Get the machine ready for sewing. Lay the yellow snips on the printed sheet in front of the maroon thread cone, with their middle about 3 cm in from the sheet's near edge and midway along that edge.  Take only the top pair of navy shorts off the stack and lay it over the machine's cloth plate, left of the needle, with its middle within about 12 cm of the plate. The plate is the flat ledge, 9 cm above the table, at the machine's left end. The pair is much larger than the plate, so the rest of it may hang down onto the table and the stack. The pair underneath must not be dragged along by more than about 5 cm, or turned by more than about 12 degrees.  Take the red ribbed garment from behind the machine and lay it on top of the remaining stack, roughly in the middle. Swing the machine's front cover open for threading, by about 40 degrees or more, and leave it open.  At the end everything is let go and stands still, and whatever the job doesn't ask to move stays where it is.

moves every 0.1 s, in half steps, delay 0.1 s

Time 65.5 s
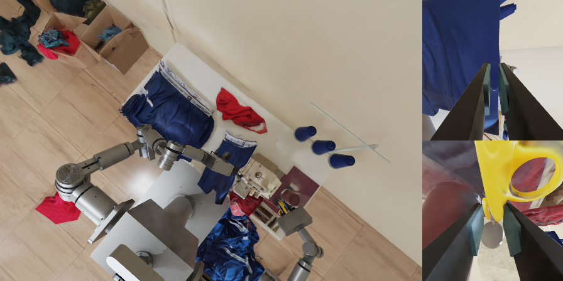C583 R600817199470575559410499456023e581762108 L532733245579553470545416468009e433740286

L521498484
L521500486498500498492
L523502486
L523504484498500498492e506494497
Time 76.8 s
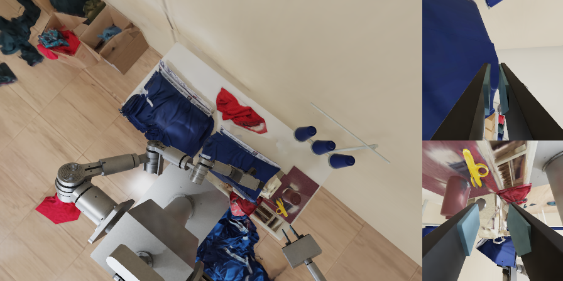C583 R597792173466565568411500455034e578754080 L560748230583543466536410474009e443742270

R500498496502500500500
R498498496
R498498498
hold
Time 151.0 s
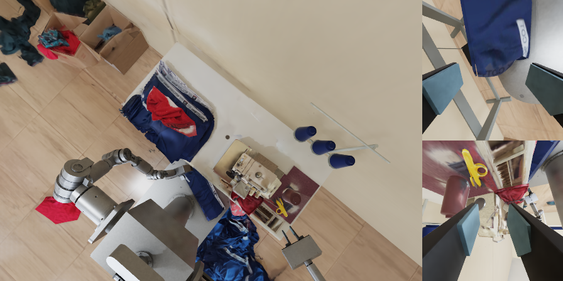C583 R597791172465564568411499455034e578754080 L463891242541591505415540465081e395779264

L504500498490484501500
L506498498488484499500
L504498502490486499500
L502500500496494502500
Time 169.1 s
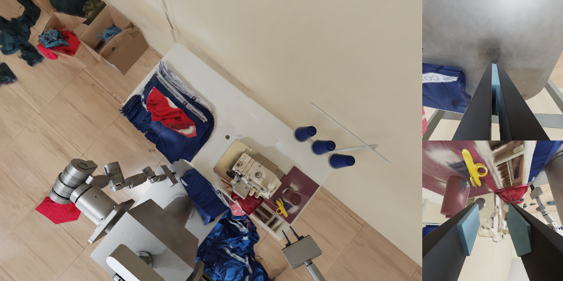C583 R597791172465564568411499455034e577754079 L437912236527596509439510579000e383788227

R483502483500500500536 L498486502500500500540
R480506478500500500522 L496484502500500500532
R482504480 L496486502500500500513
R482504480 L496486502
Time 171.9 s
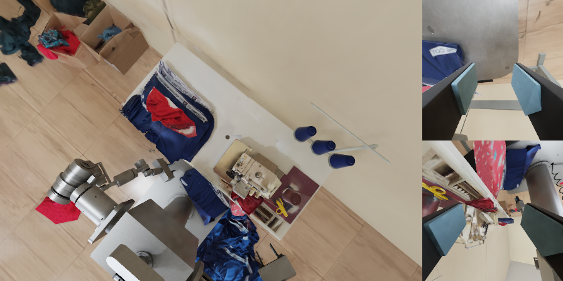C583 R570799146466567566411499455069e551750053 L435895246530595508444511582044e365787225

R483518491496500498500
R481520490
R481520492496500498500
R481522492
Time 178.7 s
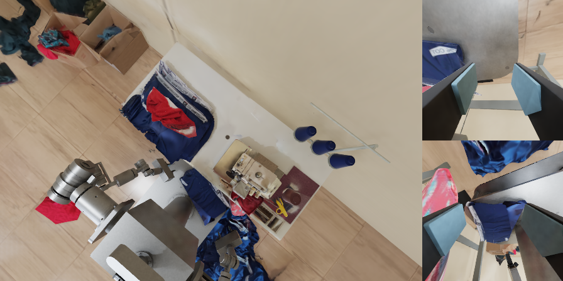C583 R525882146486594532413503452069e505776080 L435895246530595508444511582044e365787225

R486524503
R485524507496500498500
R490520505
R488516505
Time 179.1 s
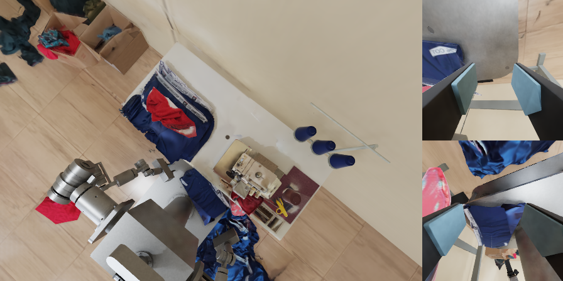C583 R522887147488595529413504451069e503778085 L435895246530595508444511582044e365787225

R490518501498498500500
R492516503496498498500
R494514505
R492512503
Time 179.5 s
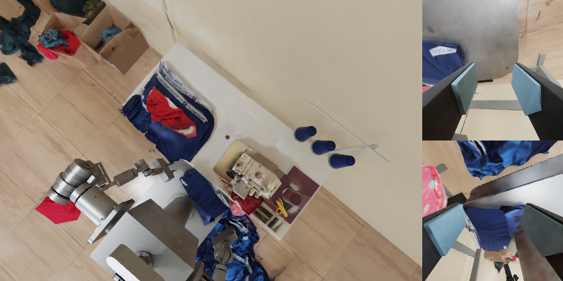C583 R520890148488595528413504450069e502779088 L435895246530595508444511582044e365787225

R494512502498500500500
R494512502
R494510503498500498500
R494508502
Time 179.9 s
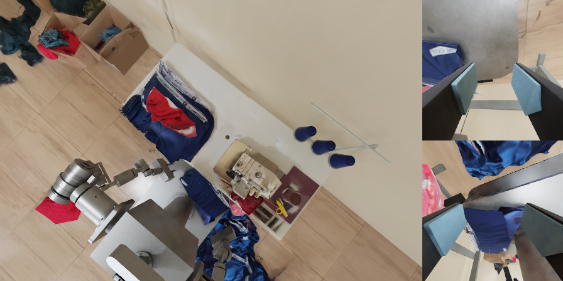C583 R519893148489596527413504450069e501780090 L435895246530595508444511582044e365787225

R494508502e512502499
R496508500e514502497
R498506498498498500500
R498504502
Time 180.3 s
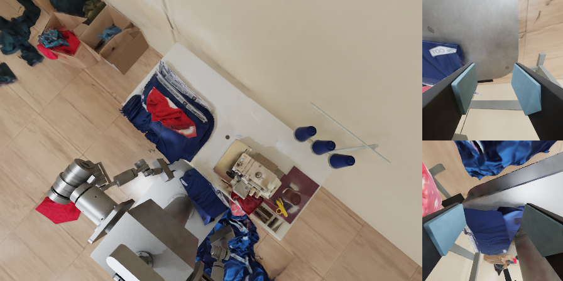C583 R517894149489596526413504450069e502780090 L435895246530595508444511582044e365787225

R498506502
R498506500498500498500
R498504500
R496504502e510502497
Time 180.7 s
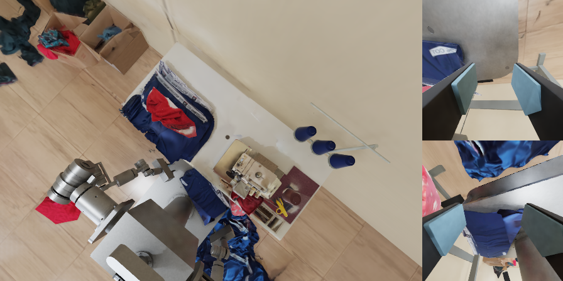C583 R518896148490596525414504450069e502780091 L435895246530595508444511582044e365787225

R496504502e514502495
R498504500
R498504500
R498504500
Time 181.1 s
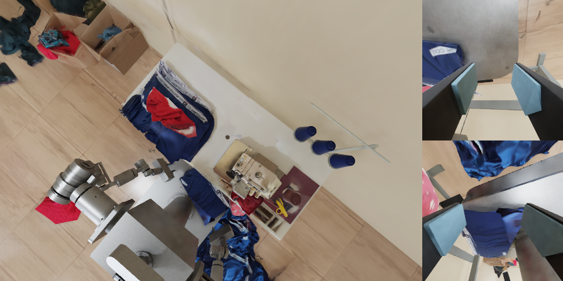C583 R517896149490596525413504450069e503781091 L435895246530595508444511582044e365787225

R498504500
R498504500
R498504502498500500500
hold
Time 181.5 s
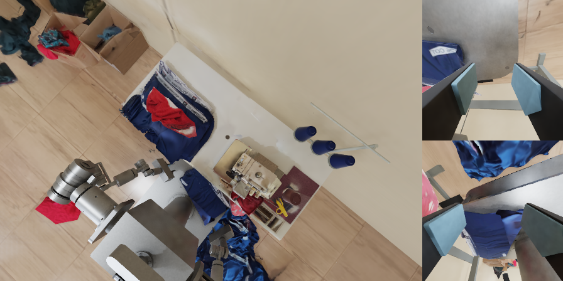C583 R517897149490596525414504450069e503781092 L435895246530595508444511582044e365787225

hold
hold
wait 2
R498512502
R498524504
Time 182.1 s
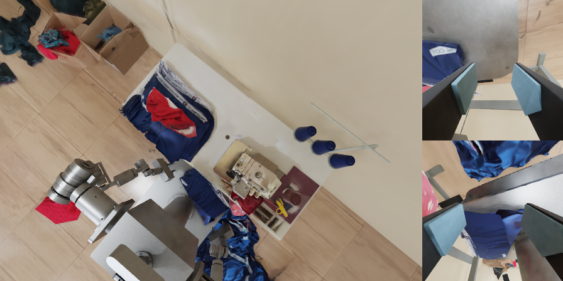C583 R516898149490597524414504450069e503781093 L435895246530595508444511582044e365787225

R498518504
R498518504
R498524506
R497528508
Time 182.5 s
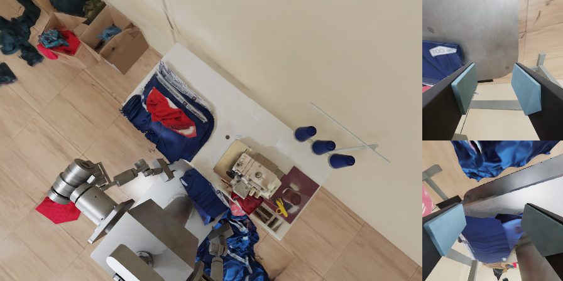C583 R516903150490597524414504450069e505783097 L435895246530595508444511582044e365787225

R497528508
R500520504
R498518506
R495524510
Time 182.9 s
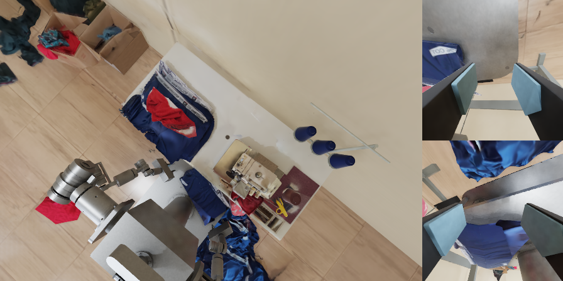C583 R515908151490597524414504450070e506784102 L435895246530595508444511582044e365787225

R493526513
R495524512
R497514508
R493504513
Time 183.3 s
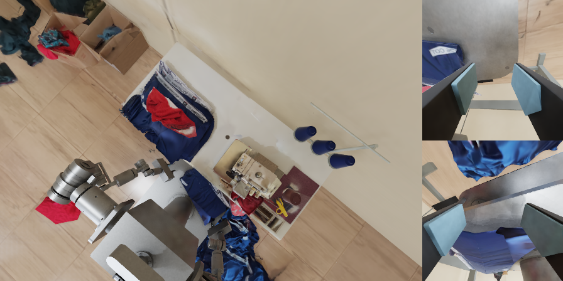C583 R514913152490597524414504450070e508786109 L435895246530595508444511582044e365787225

R488502521
R484502525
R488500519
R488500519e505500510
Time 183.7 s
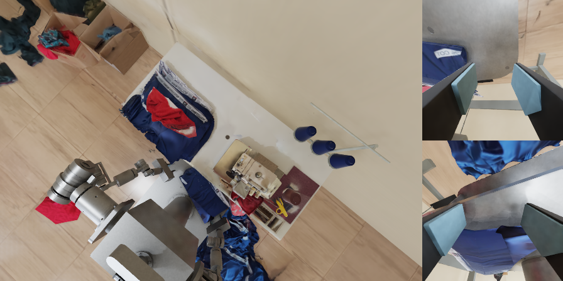C583 R512913157490597524414504450070e507786113 L435895246530595508444511582044e365787225

R486500521e505500514
R486500523
R491500517
R490498519
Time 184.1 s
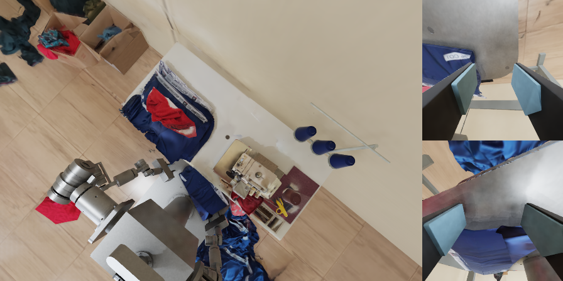C583 R509913160490597524414504450070e507786116 L435895246530595508444511582044e365787225

R488498523
R486500527
R490500519
R490498519502498498500
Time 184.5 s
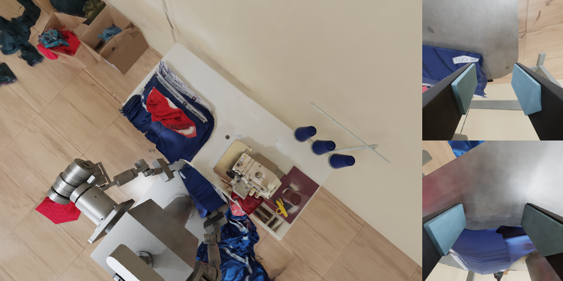C583 R507913165490597524414504450070e507786120 L435895246530595508444511582044e365787225

R488498521504496498500
R486498521504494500500
R492500519
R493500517502496500500
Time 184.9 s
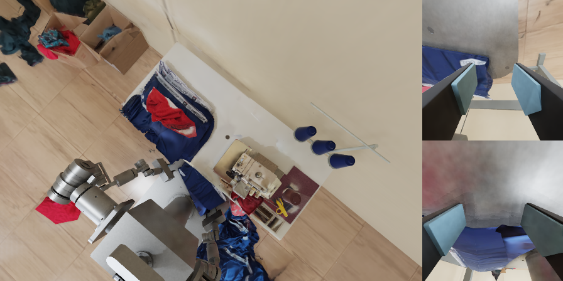C583 R505913169490596526415505447070e506785123 L435895246530595508444511582044e365787225

R493498517502496498500
R493498515502496498500
R493498515
R495500512502496500500
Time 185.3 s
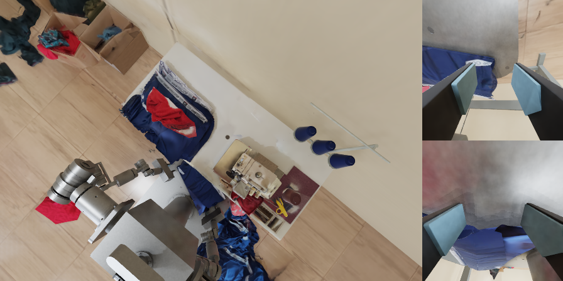C583 R503913172490596527417507445070e506785126 L435895246530595508444511582044e365787225

R495500512
R497500508
R495498508502498500500
R497498508
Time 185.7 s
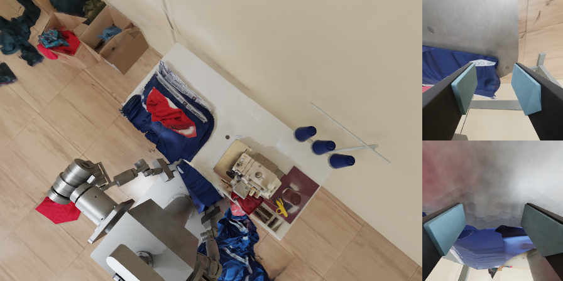C583 R503913174490596528418507444070e507785127 L435895246530595508444511582044e365787225

R497500508502498500500
R497500508
R498500506502498498500
R498500506
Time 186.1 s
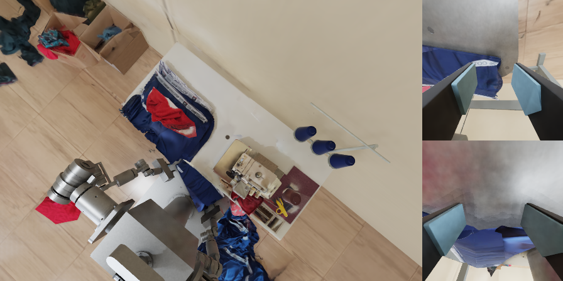C583 R502912176490595529419509442070e507785128 L435895246530595508444511582044e365787225

R498500506
R498500506
R498500506e512500503
R498500504500498500500e512500503
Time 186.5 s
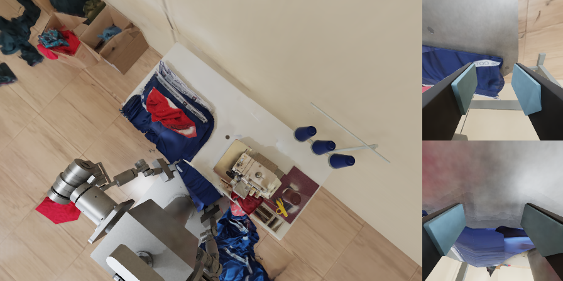C583 R501912177490595529419509443070e507785129 L435895246530595508444511582044e365787225

R500500504
R500500504
R498500504502498500500
R498500504
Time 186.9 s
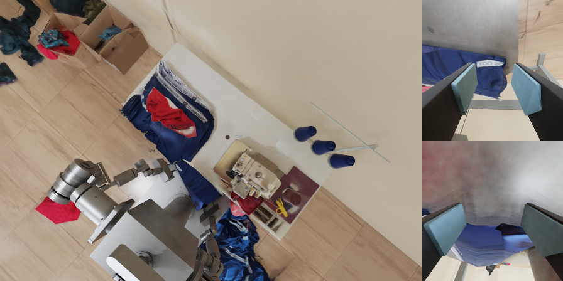C583 R500912178489595530419509441070e508785130 L435895246530595508444511582044e365787225

R500500504
R500500506
hold
hold
